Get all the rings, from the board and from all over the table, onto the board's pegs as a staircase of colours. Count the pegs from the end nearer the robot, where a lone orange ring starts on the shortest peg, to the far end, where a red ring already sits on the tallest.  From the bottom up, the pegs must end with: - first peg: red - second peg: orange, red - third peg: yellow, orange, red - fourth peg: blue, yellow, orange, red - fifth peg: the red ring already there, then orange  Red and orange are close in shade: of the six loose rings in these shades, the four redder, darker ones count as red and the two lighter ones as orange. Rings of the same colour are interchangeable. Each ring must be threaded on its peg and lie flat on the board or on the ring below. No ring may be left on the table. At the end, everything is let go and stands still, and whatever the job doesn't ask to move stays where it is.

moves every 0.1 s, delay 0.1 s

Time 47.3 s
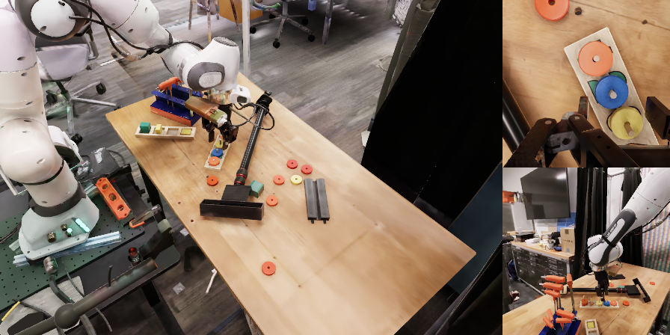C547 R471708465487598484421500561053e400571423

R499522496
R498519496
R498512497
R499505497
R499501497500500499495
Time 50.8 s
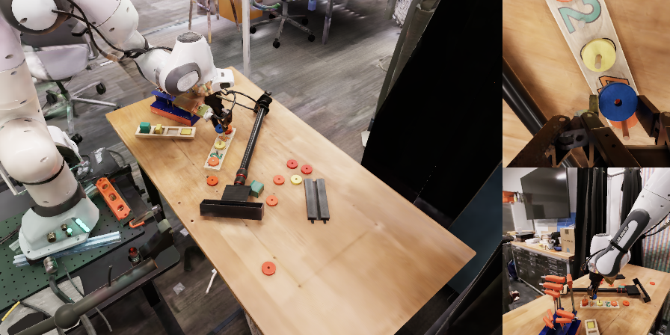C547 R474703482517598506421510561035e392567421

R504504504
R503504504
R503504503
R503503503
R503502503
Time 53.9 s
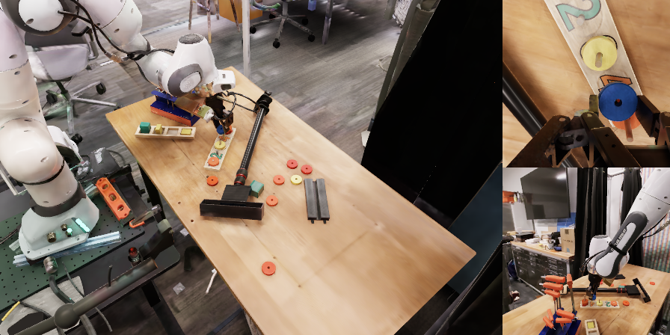C547 R475705482517598505423510563035e394568422

hold
hold
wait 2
R501500502
R501501502
R502501502
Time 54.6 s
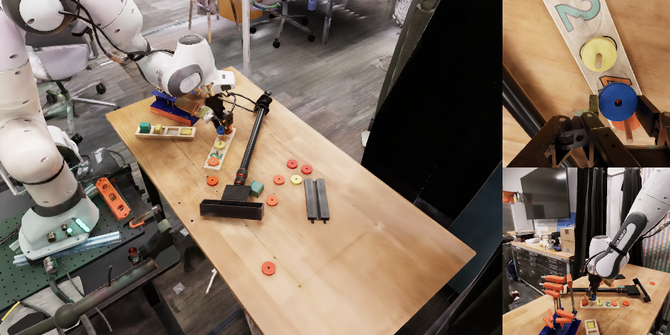C547 R475706482517598505423510563035e394569423

R502501502
R503501502
R503501503
R504501503
R504501503499500501490
R504502503498500502490
R504502503497500503490
R503502503496500505490
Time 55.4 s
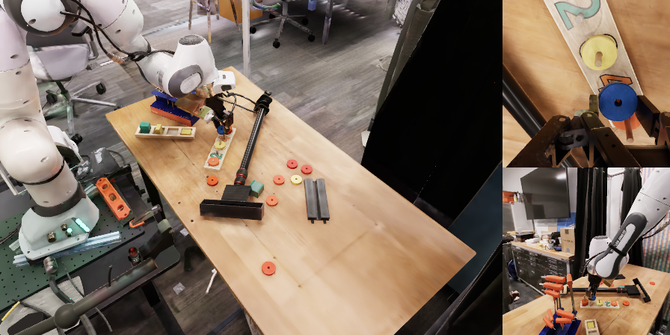C547 R475706483517598506423510563035e395569423

R503503502495500506490
R502503502495500507490
R501504502495500507490
R500503502495500508490
R500502503495500509490
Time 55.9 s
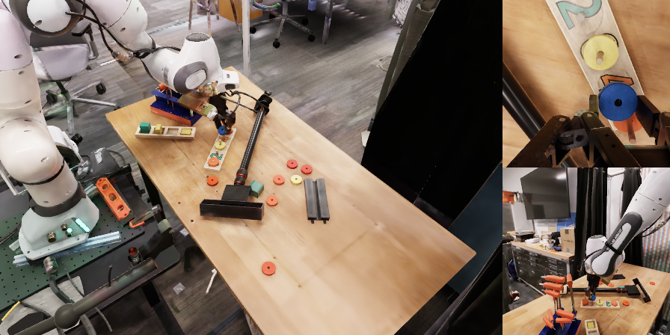C547 R476707483513599501423510563035e396570424

R500502504494499511490
R499502505493499512490
R499503506493499514490
R499504507493499514490
R499506507494499515490
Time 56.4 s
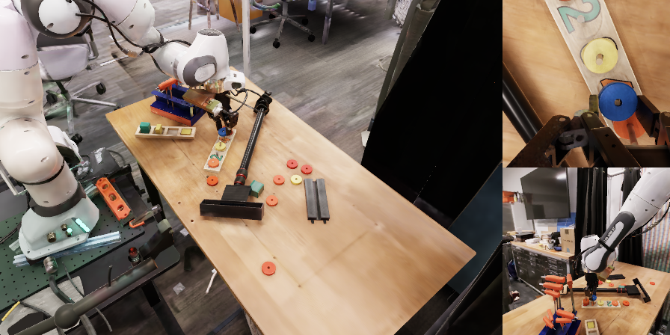C547 R476707481504600491423508563035e400572427

R499508508494499515490
R498509508496498513490
R498510509498498511490
R497510509499498510490
R496509509500499508490
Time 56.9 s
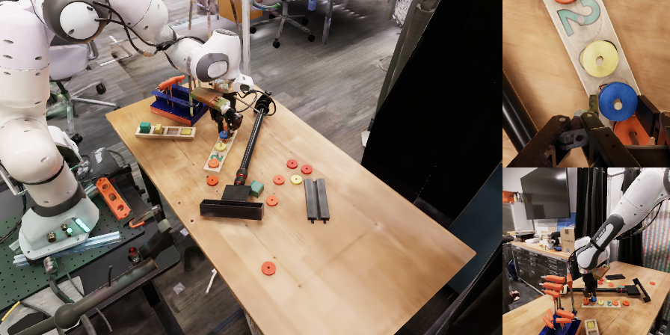C547 R477711481493598483422506563035e405576430

R496507509501499507490
R496505509502499506490
R495504508502499505490
R495504508502499505490
R495503508502499505490
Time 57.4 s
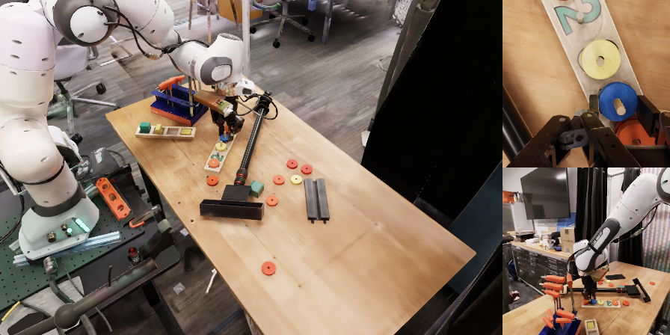C547 R477714481491598481422505563035e408579432

R496502508503499504490
R496501509503499504490
R496500509503499504490
R496499509503499504490
R496499509503499504490
R496499509503499504490
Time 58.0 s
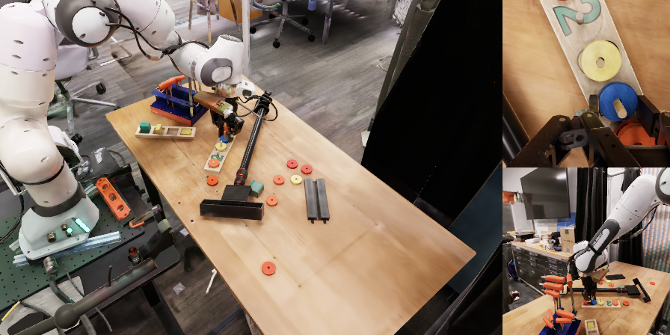C547 R477715481490598481422504563035e409579433

R497499507502499504490
R498499504501499503490
R498499501
hold
hold
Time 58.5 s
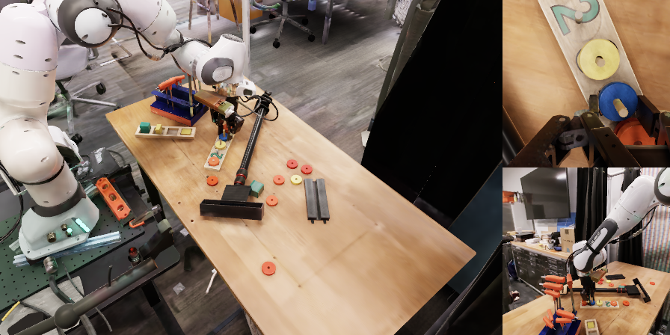C547 R476715483487598483421501562035e409580433

hold
hold
hold
hold
hold
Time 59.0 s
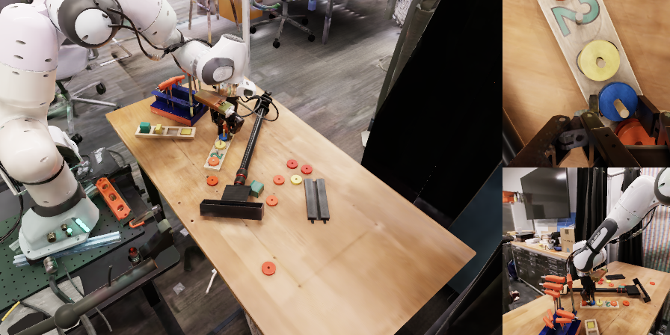C547 R476715483487598483421500562035e409580433

R500500499500500500514
R500500499500500500509
R500497500500500500509
R500495500
R500483500
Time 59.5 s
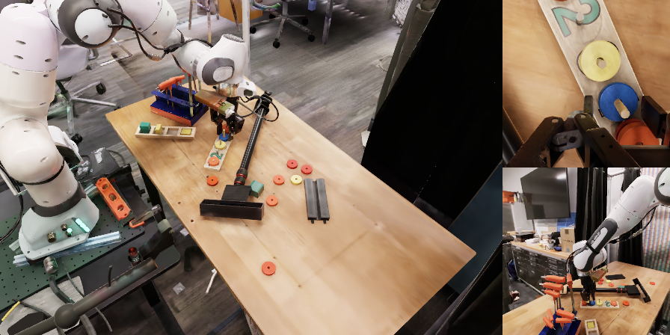C547 R476715483487598483422500562044e409580433

R500471500
R499459498500500499508
R498451497501500499508
R493458482501500499506
R489467467
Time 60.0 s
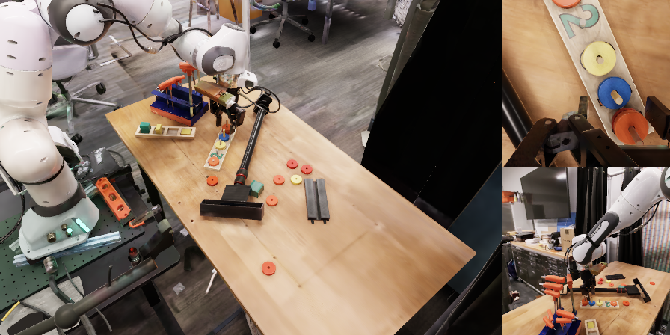C547 R477705483487598483421500562053e406577430

R482489444
R476507426
R476522425
R477530432
R483525454502500497500
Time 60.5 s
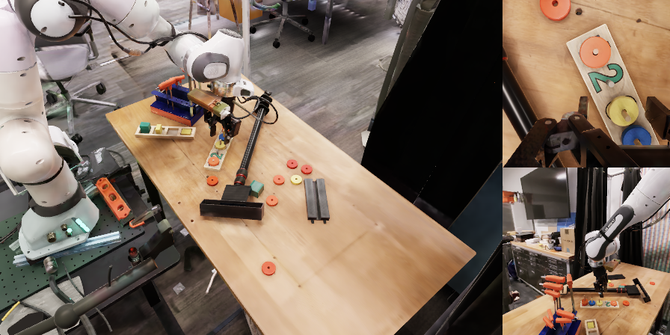C547 R472704463484597482422499562053e400571422

R488517473501499497500
R493506489501499497500
R497499496501499496500
R500497498501499496500
R500496498501499496500
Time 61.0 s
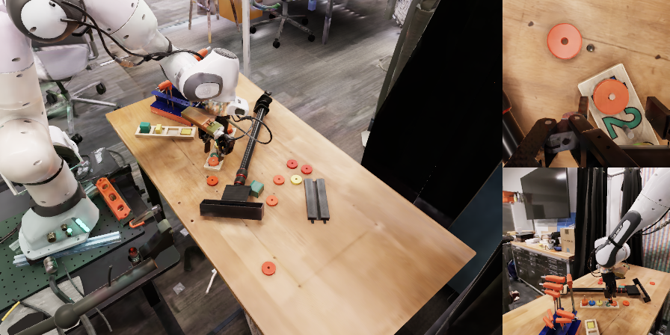C547 R468711454483597483422498563053e399570420

R500497498501499496500
R500497498501499496500
R499497497500499497500
R499497497
R500498498
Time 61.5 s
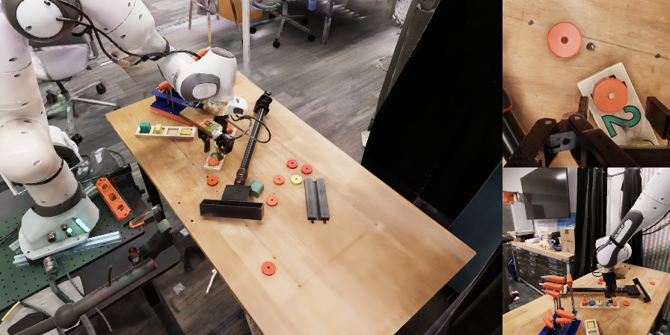C547 R468710454486598484422499563053e398569419

hold
hold
hold
hold
hold
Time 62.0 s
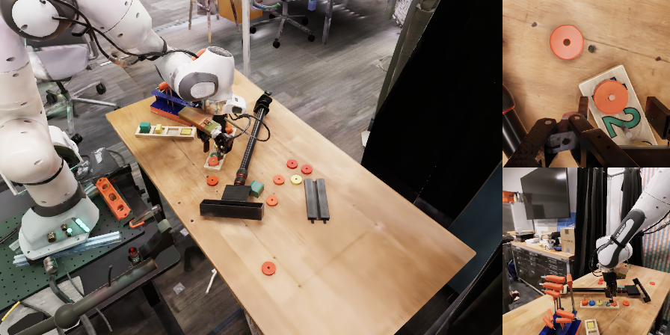C547 R468709454487598484421500562053e397569419

hold
hold
hold
hold
hold
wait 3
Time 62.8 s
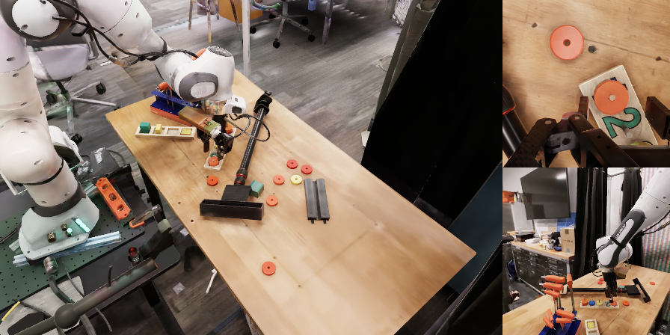C547 R468710454487598483422500562053e397569419

hold
hold
hold
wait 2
R500502499
R500504499
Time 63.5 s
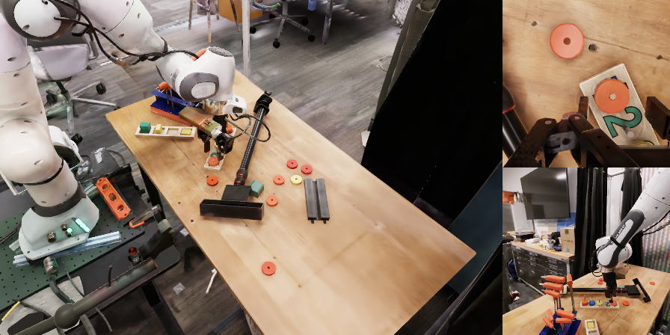C547 R469710454487598483422500562053e397569419

R500509498
R500514498
R500515498
R499513497
R499508498
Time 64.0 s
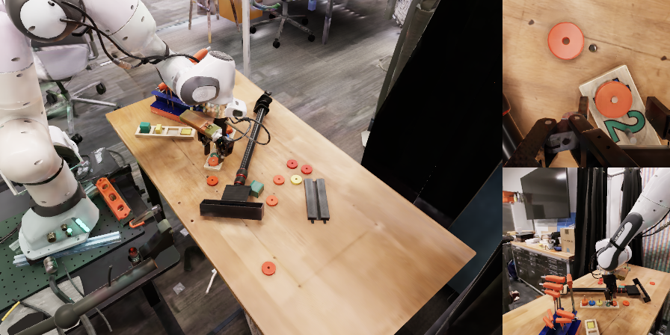C547 R468713454487598483422500562053e399570420

R500503498
R500500498501500500495
R500499498501500499495
R500499498501500499494
R499499498
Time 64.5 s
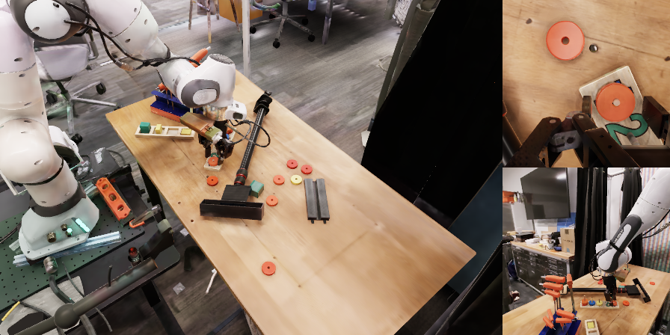C547 R468715454487598483422500562047e400571421

R498500498
R498500498
R498499498500499500460
R498499498500499500460
R497496498500499501460
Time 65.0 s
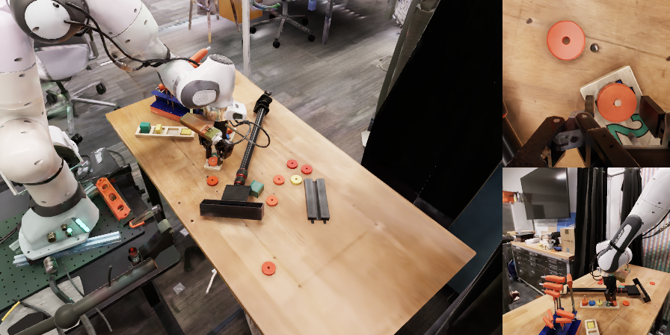C547 R468715454487598483422500562039e400571421

R494494498500499501465
R495489499500500501465
R496484499500500501465
R496480499
R495478499
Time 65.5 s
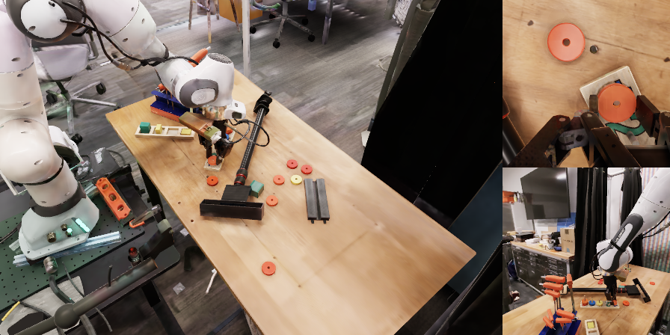C547 R468713453488598484422501562035e399570420

R495478499
R494479500
R496484506503499496490
R497488513507499489490
R499496522512499480490
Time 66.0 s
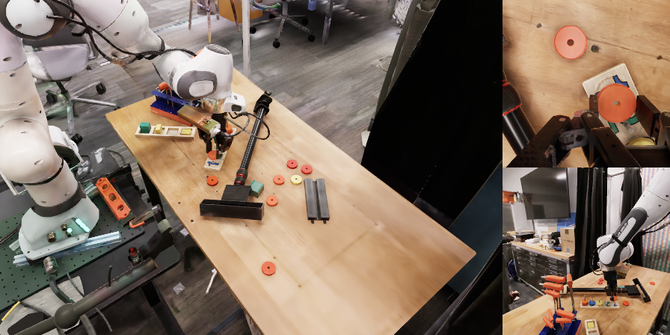C547 R469707454491598485422502562035e395568418

R498502527516500473490
R496505523513500477490
R492507516510501484490
R494503509506501492490
R499500504503501496490
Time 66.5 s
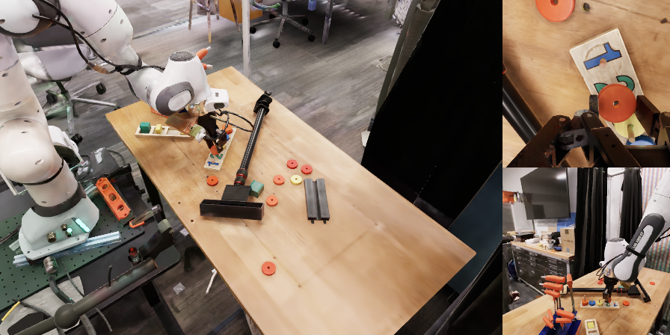C547 R470709462518598501423513562035e390566416

R502498502
R502497502
R501497502
R501497501
R501498501
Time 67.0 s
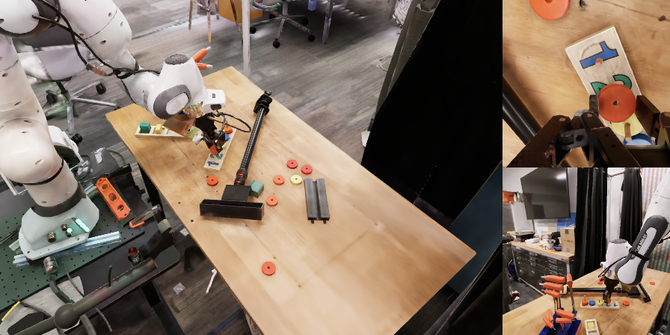C547 R470709462520598503423514563035e390566416

hold
hold
hold
hold
R501501500
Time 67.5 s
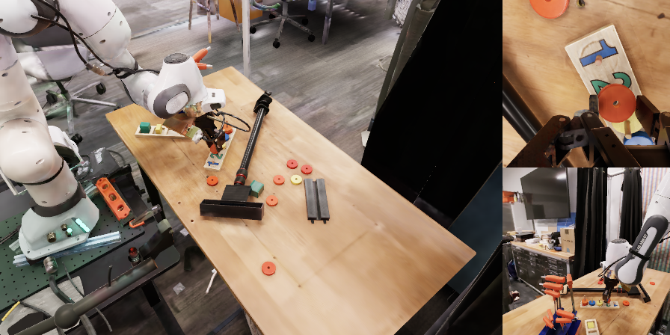C547 R470709463521598503424514563035e390566416

R501502500499501501490
R501504500
R501505500
R501505500
R501505500
R501505501
R501505501
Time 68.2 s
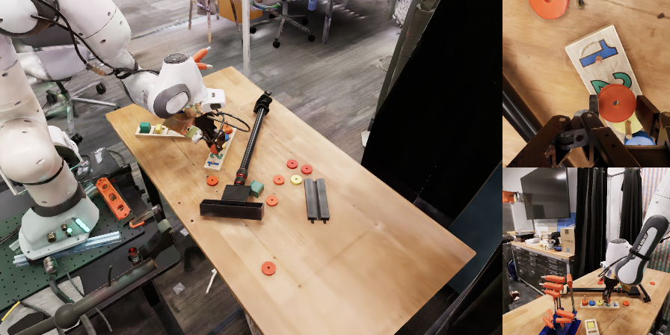C547 R470709463521598503424514564035e390566416

R501504501
R502503501
R502502501
R501501501
hold
